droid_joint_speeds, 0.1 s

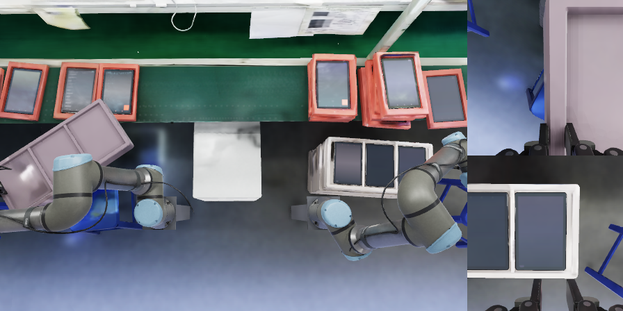R joints -149 -111 -97 -61 94 -56, 211 -982 114, 9 0 -100, -6 -100 0, 26. L joints 5 -110 -81 -81 90 59, 83 1034 223, 2 -3 -100, 58 -82 3, 19. Camera 10 14 1652, 16 1 -99, 0 -100 -2

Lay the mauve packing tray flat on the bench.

[0.00, 0.00, 0.00, 0.00, 0.00, 0.00, 0.70, -0.69, -0.04, -0.06, 0.08, -0.02, -0.45, 1.00]
